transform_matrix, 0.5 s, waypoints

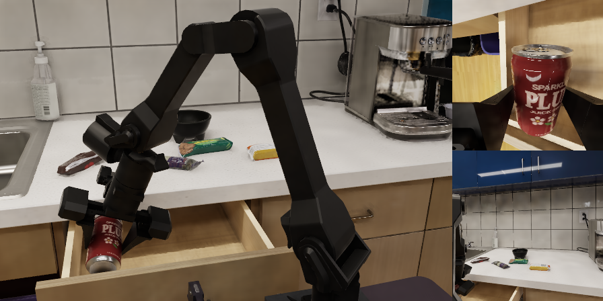R 283 293 138, 15 39 -91, 3 -92 -39, 53. Camera -437 253 572, 91 -23 -35, -24 -97 0
matrix: 0.988 0.031 0.153 0.283 -0.030 -0.922 0.385 0.293 0.153 -0.385 -0.910 0.138; gripper: 0.053

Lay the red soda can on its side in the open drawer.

matrix: 0.999 -0.007 -0.051 0.267 0.015 -0.911 0.413 0.296 -0.050 -0.413 -0.909 0.069; gripper: 0.044
